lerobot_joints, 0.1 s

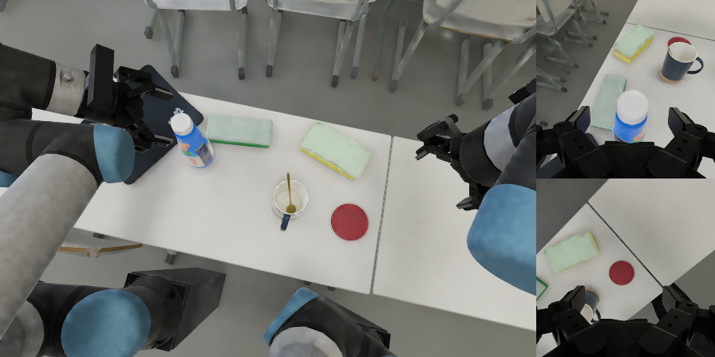R joints -204 -117 115 -90 -90 18, 334 -231 326, 2 0 -100, -67 -74 -1, 85. L joints -172 -100 135 -133 -135 77, 375 239 224, 20 -69 -70, -96 -29 2, 85. Camera 156 4 810, 24 4 -97, 22 -98 1
{"right_j1.pos": -204.3, "right_j2.pos": -116.8, "right_j3.pos": 115.3, "right_j4.pos": -89.7, "right_j5.pos": -89.7, "right_j6.pos": 17.9, "right_grip.pos": 100, "left_j1.pos": -172.2, "left_j2.pos": -100.4, "left_j3.pos": 134.5, "left_j4.pos": -132.8, "left_j5.pos": -135.1, "left_j6.pos": 76.6, "left_grip.pos": 100}

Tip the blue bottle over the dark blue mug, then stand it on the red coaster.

{"right_j1.pos": -204.3, "right_j2.pos": -116.8, "right_j3.pos": 115.3, "right_j4.pos": -89.7, "right_j5.pos": -89.7, "right_j6.pos": 17.9, "right_grip.pos": 100, "left_j1.pos": -170.4, "left_j2.pos": -83.9, "left_j3.pos": 139.2, "left_j4.pos": -146.3, "left_j5.pos": -148.5, "left_j6.pos": 88.2, "left_grip.pos": 100}
